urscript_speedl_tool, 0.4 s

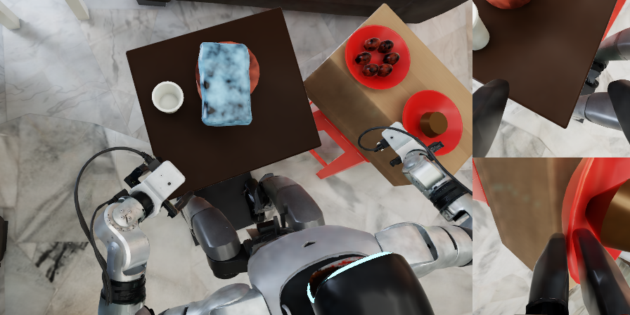R 560 851 108, 45 77 45, 54 -64 55, 7. L -30 737 17, 47 76 44, 68 0 -73, 78. Camera 1615, 13 99 8, 99 -13 0

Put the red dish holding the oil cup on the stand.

speedl(in_tool([0.001, 0.001, 0.000, -0.01, 0.00, 0.01]), a=5) # right
rq_move(255) # right
speedl(in_tool([0.000, 0.000, 0.000, 0.00, 0.00, 0.00]), a=5) # left
rq_move(0) # left
